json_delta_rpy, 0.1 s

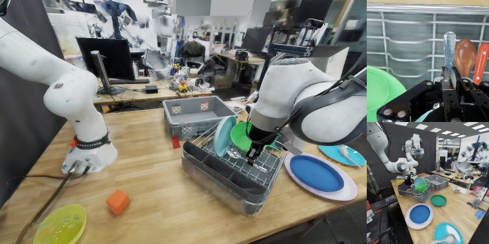R 470 232 132, 3 -5 -100, -54 84 -6, 8. Camera 187 577 536, 80 -24 -55, -27 -96 2

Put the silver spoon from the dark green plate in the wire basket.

{"arm": {"position": {"x": 0.4, "y": -0.3, "z": -6.2}, "grip": 0.00}}
